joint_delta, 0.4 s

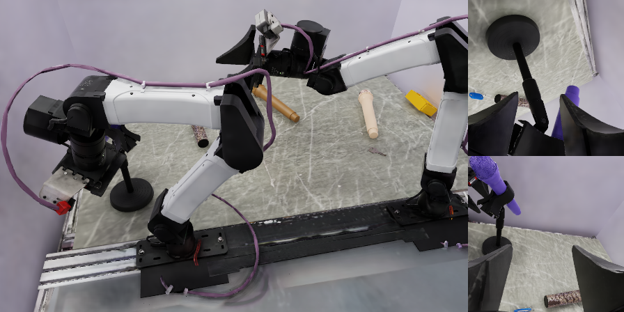R joints 55 98 67 39 -29 -14, 245 169 308, 11 98 14, 94 -15 31, 72. L joints 74 53 53 -71 17 -81, 127 453 170, 36 22 -91, 40 84 36, 50. Camera -489 273 687, 75 -13 -65, -18 -98 -1

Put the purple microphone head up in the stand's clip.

done
